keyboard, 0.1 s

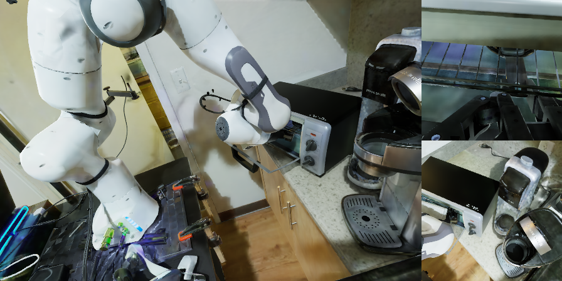R 177 489 671, 67 56 49, 58 1 -81, 24. Camera 588, -16 54 83, 96 28 0

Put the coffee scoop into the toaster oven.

> x24
